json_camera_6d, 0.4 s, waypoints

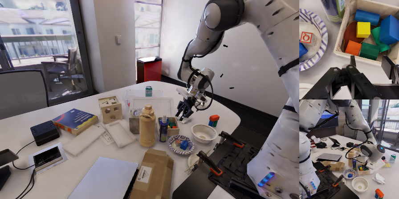R 194 118 955, -47 84 28, -29 -45 85, 47. Camera 655, 2 -88 -47
{"arm": {"position": [0.194, 0.118, 0.955], "rotation": [-0.834, -0.315, -0.454, -0.292, -0.446, 0.846], "gripper": 0.047}}

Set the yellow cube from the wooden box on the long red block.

{"arm": {"position": [0.136, 0.143, 0.953], "rotation": [-0.867, -0.258, -0.426, -0.280, -0.455, 0.845], "gripper": 0.047}}
